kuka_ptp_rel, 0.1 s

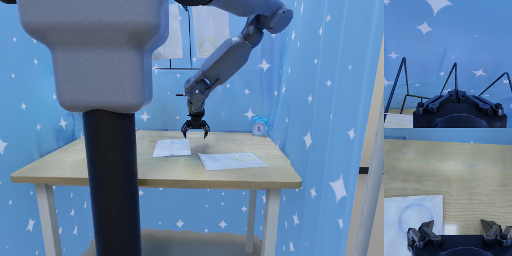R joints 20 40 -102 107 114 10 42, 491 -211 32, 58 5 -82, 9 -100 0, 88. L joints -53 -88 46 -63 -163 30 -80, 616 -162 635, 62 -30 -73, -13 -95 27, 5. Camera -609 -239 339, 97 4 -23, 4 -100 0

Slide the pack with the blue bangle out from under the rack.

R: PTP_REL {A1 -0.32, A2 2.89, A3 1.69, A4 -2.57, A5 2.79, A6 -1.62, A7 0.39}
R: GRIP(89.4)
L: GRIP(0.0)
